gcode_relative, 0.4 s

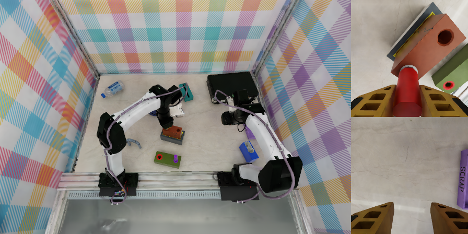R 269 -270 169, 37 4 -93, 12 -99 0, 39. L 255 60 159, -2 -2 -100, -91 -42 2, 23. Camera -172 1 967, 50 1 -87, -1 -100 -1

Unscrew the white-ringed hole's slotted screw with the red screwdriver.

T1 G91 G1 X0.0 Y0.0 Z0.0 A0.0 B0.0 C0.0 S39.9
T2 G91 G1 X0.0 Y-0.1 Z0.6 A1.1 B0.2 C44.9 S0.0
